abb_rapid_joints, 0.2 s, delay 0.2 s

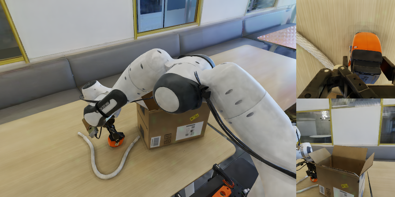R joints 22 52 -1 -82 -10 124 117, 639 212 50, -11 -19 -98, 99 -1 -11, 54. Camera -30 429 790, 69 -44 -58, -53 -85 0
MoveAbsJ [21.6,52.3,-0.9,-82.4,-9.6,124.3,117.4], vmax, fine, tool0;
g_MoveTo 53.6;

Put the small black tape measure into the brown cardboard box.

MoveAbsJ [21.6,52.5,-0.9,-81.9,-9.6,123.6,117.4], vmax, fine, tool0;
g_MoveTo 7.6;
